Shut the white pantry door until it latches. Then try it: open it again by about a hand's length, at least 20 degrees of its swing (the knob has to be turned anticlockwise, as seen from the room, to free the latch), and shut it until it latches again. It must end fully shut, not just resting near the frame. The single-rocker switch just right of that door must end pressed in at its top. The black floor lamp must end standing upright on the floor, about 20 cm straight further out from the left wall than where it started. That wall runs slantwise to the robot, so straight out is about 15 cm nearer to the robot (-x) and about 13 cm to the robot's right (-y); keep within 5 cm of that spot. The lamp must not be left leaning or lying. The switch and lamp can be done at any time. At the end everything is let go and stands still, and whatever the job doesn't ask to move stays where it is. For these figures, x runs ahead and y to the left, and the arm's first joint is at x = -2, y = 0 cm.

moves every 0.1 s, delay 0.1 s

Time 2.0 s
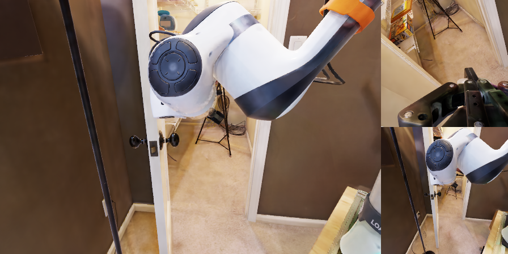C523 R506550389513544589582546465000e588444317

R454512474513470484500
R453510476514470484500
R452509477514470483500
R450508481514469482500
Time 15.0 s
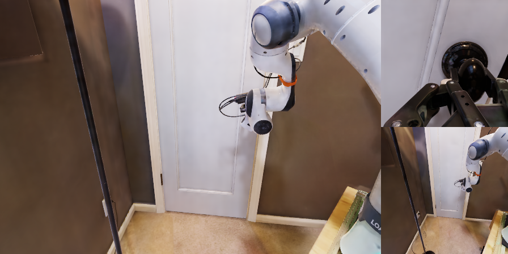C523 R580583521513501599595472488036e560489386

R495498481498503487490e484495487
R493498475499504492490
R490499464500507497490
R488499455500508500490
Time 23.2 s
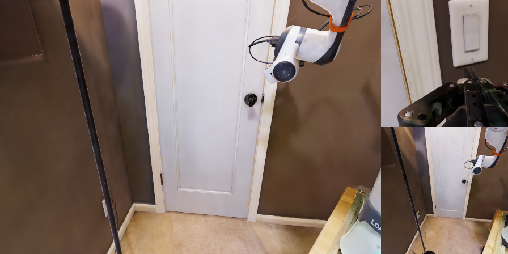C523 R614525504543499590590506457000e576454357

R532466524496502495500
R528476526497501496500
R520488524497501496500
R514496522497500496500
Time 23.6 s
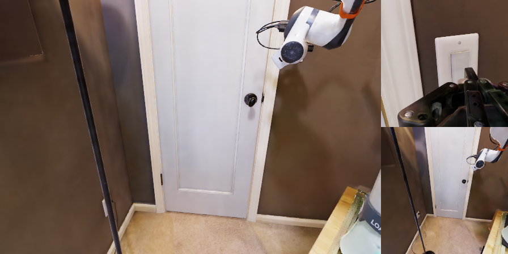C523 R623513510546500589589504454000e579453357

R507503516497500496500e498509516
R504506511498500497500
R504507507498500497500
R505505504498500498500
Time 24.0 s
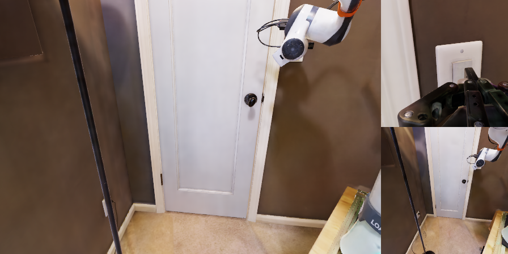C523 R625511514546500589589502454000e578455360

R506504503
R505503502
R504503502
R502502502
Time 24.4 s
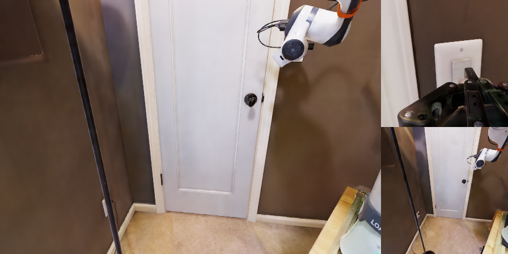C523 R625512514546500589589502454000e578455361

hold
hold
hold
hold
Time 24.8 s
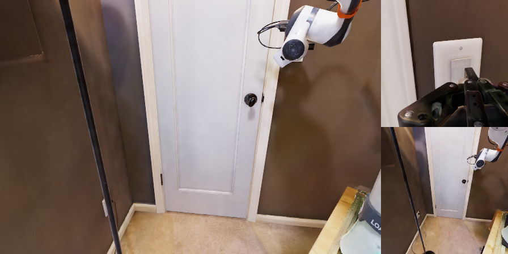C523 R626513515546500589589500454000e579456362

hold
hold
R501500502
R501500505
R501501507
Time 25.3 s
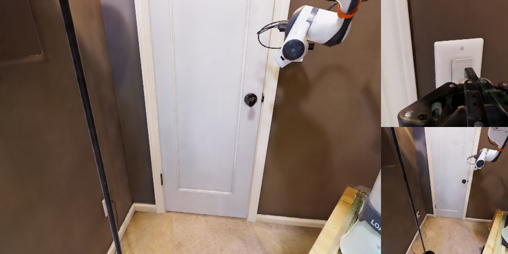C523 R626513515546500589589499454000e579456362

R502501509
R502502510
R502502510
R501501510
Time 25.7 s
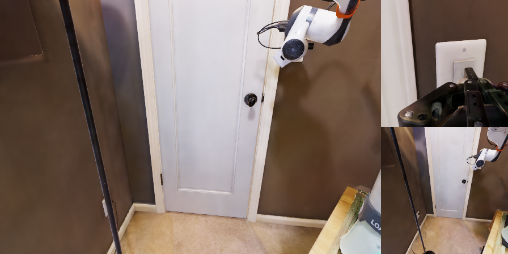C523 R626513517546501589589498454000e578457363

R501501510
R501501509
R502501509
R502501509501501503500
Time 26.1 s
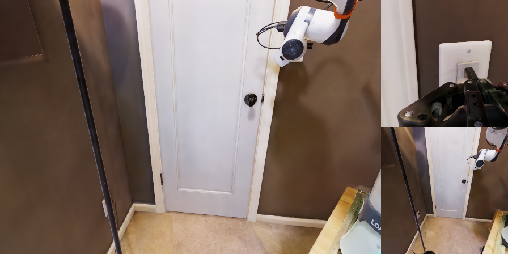C523 R626513519545501589589497455000e577458365

R502501509502501503500
R500500500500500500500
hold
R500500499
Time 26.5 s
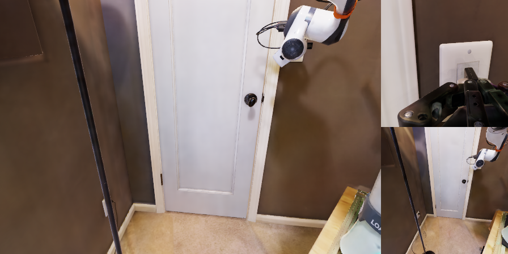C523 R626513520545501589589497455000e577458366

R500500498
R499499497
R499499496
R499499496
R495500485
R492501473
R477507455502504504500
R465512438505508508500
R453519430509518519500
R447527426511527528500
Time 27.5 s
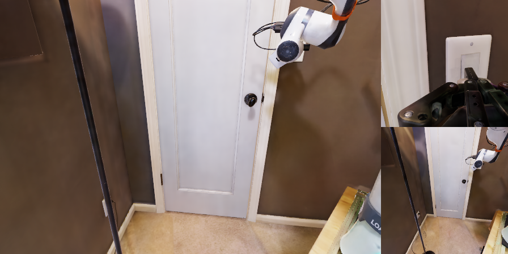C523 R619514513548500588588502452000e577455360

R446532430510533533500
R446534435509536535500
R449535441508538535500
R452533446506539535500
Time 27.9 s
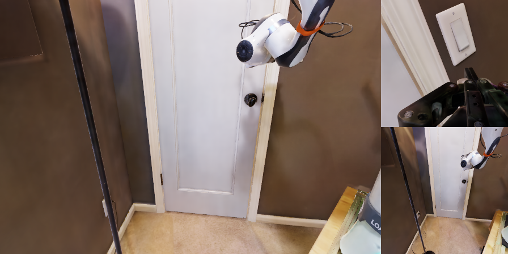C523 R599523496569512571564535432000e574452352

R452530452505540535500
R450528455503540534500
R448526455500540534540
R446525454498540534540
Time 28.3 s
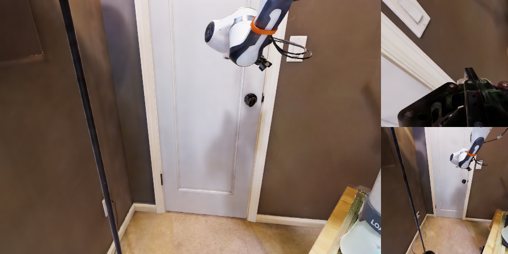C523 R581532483580541544517555418002e567455352

R445523452494540534540
R445520450492540534540
R444517447488540534540
R442514444484539534540
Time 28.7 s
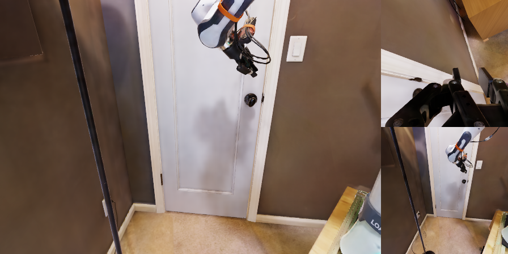C523 R563538471568572514466548419035e563458355

R440511441480537534540
R439508440477535534539
R439504437473534533530
R438501436470532532521
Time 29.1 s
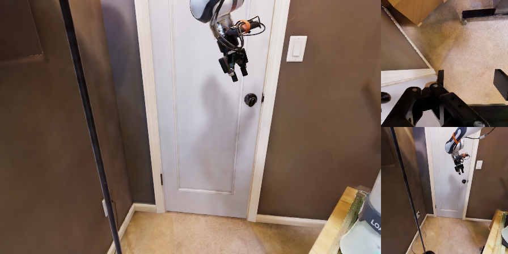C523 R545541457535592483427515433072e565459359

R439497434466530531512
R439494433464529530500
R440491432461528528500
R440489430459526527500
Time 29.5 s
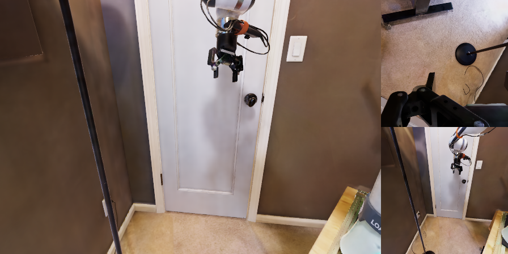C523 R527540443492588452413470460088e569460363

R442487427457525526500
R443485424455525525500
R445481422454525523500
R447477421453524523500
